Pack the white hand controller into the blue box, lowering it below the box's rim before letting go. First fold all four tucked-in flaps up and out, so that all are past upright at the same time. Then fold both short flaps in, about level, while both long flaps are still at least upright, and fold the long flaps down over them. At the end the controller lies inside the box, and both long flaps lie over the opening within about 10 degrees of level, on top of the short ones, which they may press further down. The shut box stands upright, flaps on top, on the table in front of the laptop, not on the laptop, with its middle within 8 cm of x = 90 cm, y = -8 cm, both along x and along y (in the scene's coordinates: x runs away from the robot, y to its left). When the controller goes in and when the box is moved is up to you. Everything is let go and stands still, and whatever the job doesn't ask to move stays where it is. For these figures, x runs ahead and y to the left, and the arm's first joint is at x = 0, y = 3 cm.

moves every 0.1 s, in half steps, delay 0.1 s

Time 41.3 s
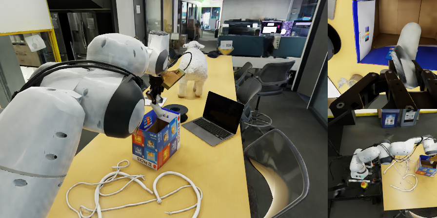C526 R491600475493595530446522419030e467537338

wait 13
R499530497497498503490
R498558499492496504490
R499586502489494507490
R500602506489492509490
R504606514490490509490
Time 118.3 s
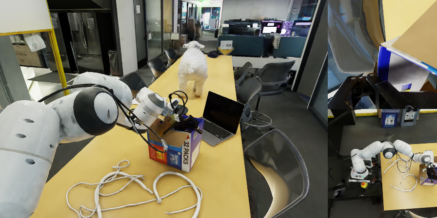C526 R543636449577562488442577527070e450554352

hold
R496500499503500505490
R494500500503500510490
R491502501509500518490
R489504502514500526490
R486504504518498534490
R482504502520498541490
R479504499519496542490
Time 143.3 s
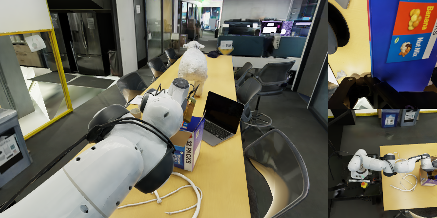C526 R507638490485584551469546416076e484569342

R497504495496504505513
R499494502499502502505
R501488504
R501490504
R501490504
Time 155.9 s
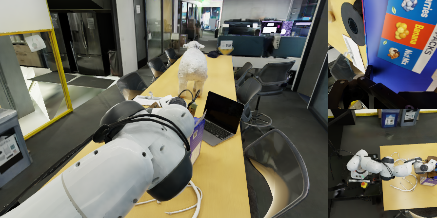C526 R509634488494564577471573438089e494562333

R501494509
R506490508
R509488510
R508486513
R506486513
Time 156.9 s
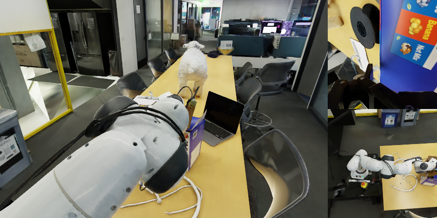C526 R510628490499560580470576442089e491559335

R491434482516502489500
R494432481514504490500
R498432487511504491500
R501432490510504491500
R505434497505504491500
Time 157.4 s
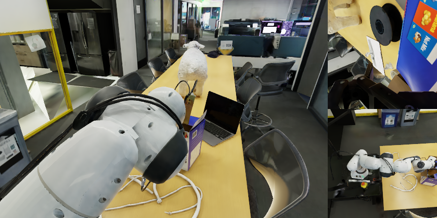C526 R510616489504552586474583451089e489551333

R509438503504506493500
R518444510499508496500
R524448517494510498500
R533456528492510499500
R538462538487510500500
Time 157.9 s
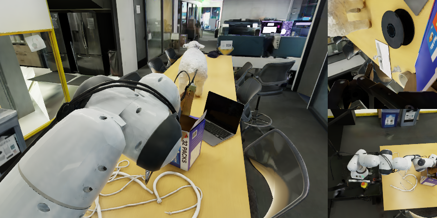C526 R513605489510550586477585453089e485545333

R541472548487510502500
R545480553487512502500
R543492561489510502500
R543504567490508505500
R541520573492506506500
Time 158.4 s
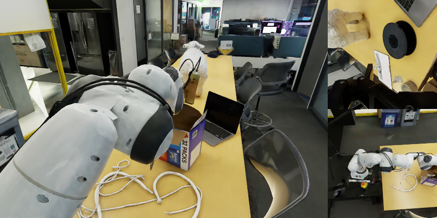C526 R521598495516557580475581447089e481546336

R542534575494504506500
R532536561
R521536545
R513534530
R508528520
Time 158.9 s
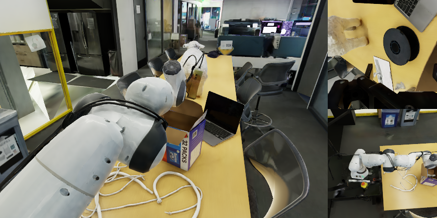C526 R526599503518561577472579445089e478559343

R506524515
R502522511
R477488488491500495500
R453448463483506488500
R433434448476510483460
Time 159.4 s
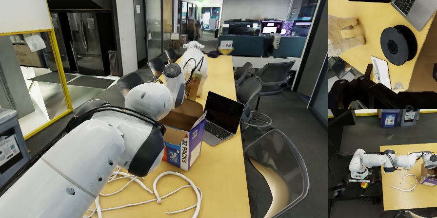C526 R524602504518562576472578444089e476562345

R422432431472514484460
R432448420472516484460
R439476412472518484460
R444498409474518485460
R439510412474518485460
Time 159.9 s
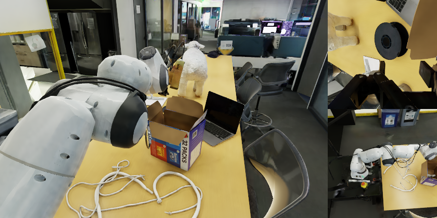C526 R505593500527570566476571434046e465544343

R435512412475518485460
R434508414475518485465
R439504418477518486475
R463498428483514488484
R474496434487514489495
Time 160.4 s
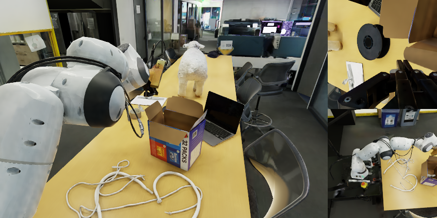C526 R490596493536576555476564427003e456536341

R487498439489512490500
R490498442489512490500
R493498447491510490500
R495494452492510491500
R500494456494508492500
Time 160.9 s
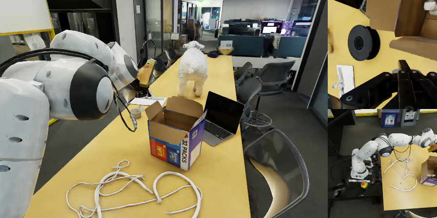C526 R482597489540578548475559423000e450533340

R504492457494508492500
R506492458496508492500
R506492458496508492500
R505492460496508492500
R511492461497508495500
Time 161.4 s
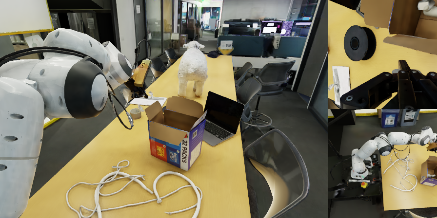C526 R478598487543579544475557422000e448532340

R516490465497506495500
R522490467499506496500
R525490468500506494500
R524490468499506496500
R523490470499504496500
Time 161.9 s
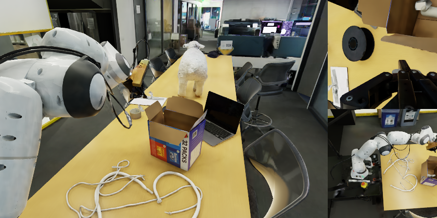C526 R478598486544579543475557422000e447531340

R518494470
R511502474
R505514479
R500518487
R497516497
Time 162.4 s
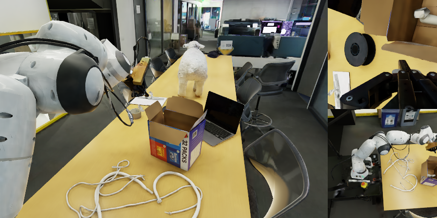C526 R480595482546578542474557422000e448528337

R497510503
R497502508
R499498510
R499496510
R499496510
R499498510
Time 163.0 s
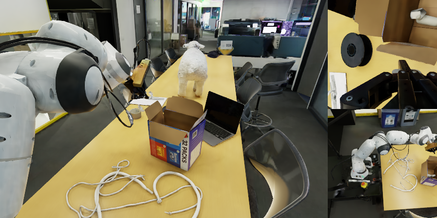C526 R480597481546579541474556422000e448527337

R499498508
R499500508
R500500506
R500500506
R500500506
R501500504
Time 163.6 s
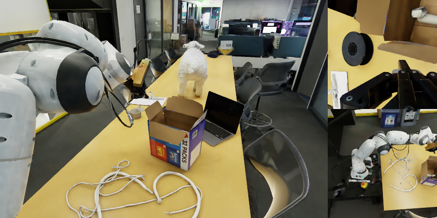C526 R480596482546578542474557422000e448528337

R501502504
R501504504
R501504504
R501504503
hold
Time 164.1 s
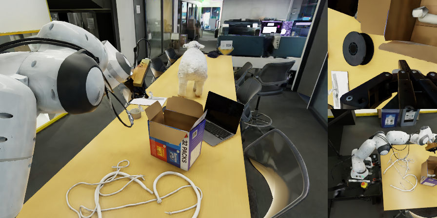C526 R480597482546578542474557422000e448528337

hold
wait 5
R494512511507504511500
R489524526513508523500
R483538539522512535500
R482546547525514544500
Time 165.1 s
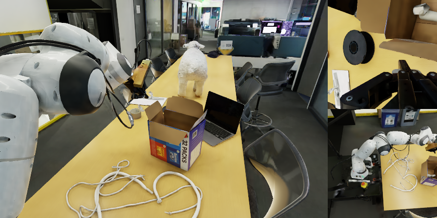C526 R479598484543579544472558424000e449529338

R490560535520512534500
R497568520513508523500
R501574509508506515500
R500576500504506512500
R497554497505506510500
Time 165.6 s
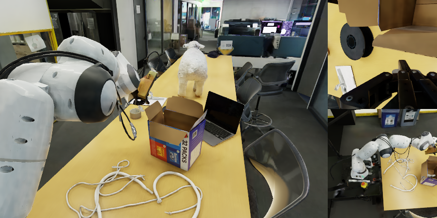C526 R480609488534580549461559429000e452534341

R497530497504506508500
R513504487504504506500
R530488479504504506500
R546480471507502511500
R553476461506500513500
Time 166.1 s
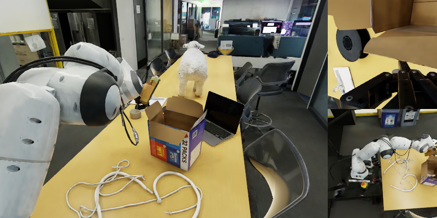C526 R483614489532580550459559431000e454536342

R552484452505498516500
R550492447504496518500
R541508446503496516500
R537522447501498511500
R527538452499498508500
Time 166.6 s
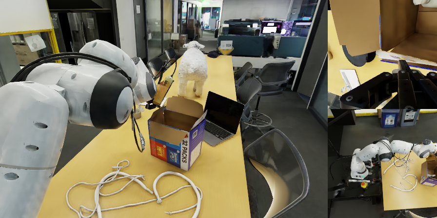C526 R496612485527580553456560433000e462534339

R517550455498498506500
R506558464498498506500
R500564470
R494550479
R493534483
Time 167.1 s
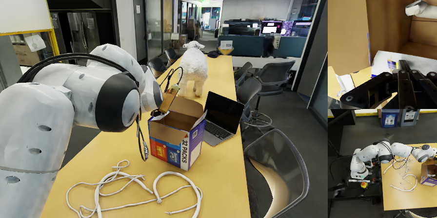C526 R500620481525581553456558432000e465535338

R494518485
R496508486
R515468475
R534432463
R560410448
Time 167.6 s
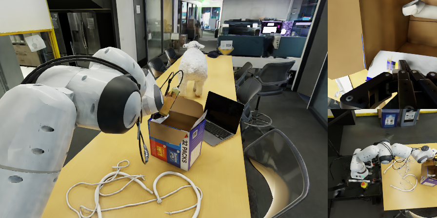C526 R502621480525581553456559432000e466534337

R574400432494502504500
R574418424489502507500
R567440421485500508500
R552458429485500508500
R548468432487500508500
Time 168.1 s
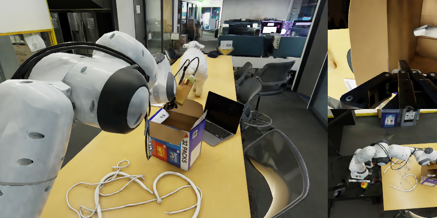C526 R520605472525582552455557432000e471528329

R547470436487500508500
R546470438487500508500
R550466439487500508500
R553462442486498510500
R551460448487498508500
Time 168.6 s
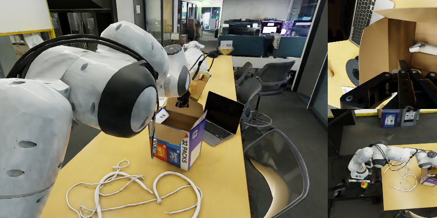C526 R532600462524585547453552429000e475525324

R556472447491498508500
R558488448493500508500
R553502448493500508500
R556510447496500507500
R558514448496498507500
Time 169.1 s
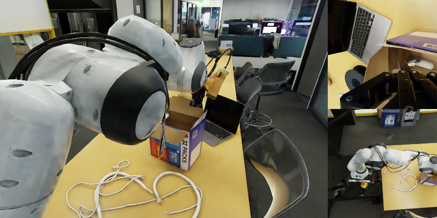C526 R545597454523587544453550427000e478525320

R555516451497498508500
R525544468497498508500
R498570489497498508500
R475566504500498506500
R466576514
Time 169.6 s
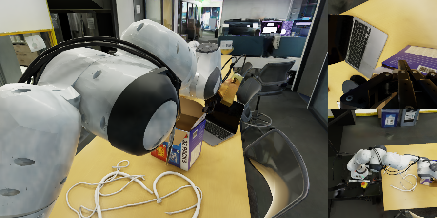C526 R555602447522588542452548426000e482526318

R467582516
R473564510
R482542504
R491518501
R480496510
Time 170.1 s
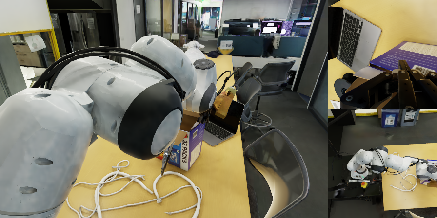C526 R551614449519588544453547426000e484529321

R463484521497504497500
R449478531496504494500
R444472536492506491500
R440478535489510488500
R440486533486512487500
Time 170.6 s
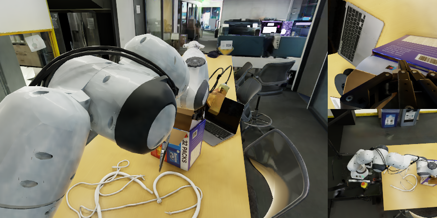C526 R545612455521587544455548425000e481529323

R444500529489510490500
R448512529492510493500
R461526521493508496500
R474536514494508498500
R484540511496508499500
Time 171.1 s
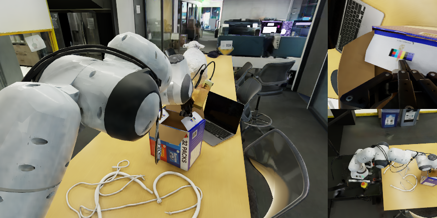C526 R534613461526588540456548424000e475530328

R493530508496508499500
R499526508498508499500
R501520509499508497500
R501520509501508498500
R501522509501506498500
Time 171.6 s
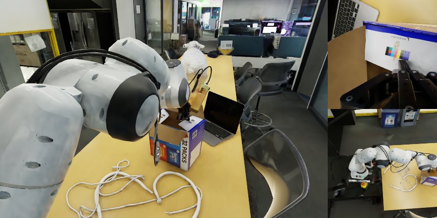C526 R531619462526589538455546423000e475532330

R501522511501506498500
R501522511501506498500
R501518511501506498500
R501512511503506497500
R503506510503506497500
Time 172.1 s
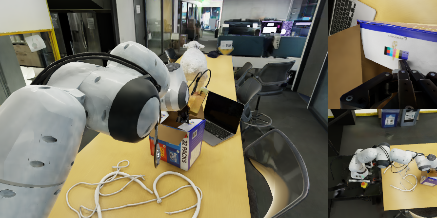C526 R531622462526589537455545423000e475533331

R503504510503506497500
R504502508501506498500
R503502505501506498500
R502502507
R503500505
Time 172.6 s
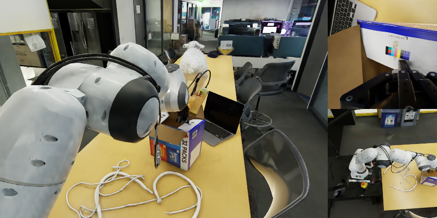C526 R531623463527589537454546424000e475534332

hold
hold
hold
hold
hold
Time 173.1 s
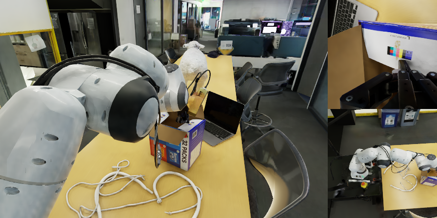C526 R531623464528588538454547425000e474534333

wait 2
R490466505516498497500
R482430511531496496500
R477398524542496493500
R473382523544494494500
R476372534544494494500
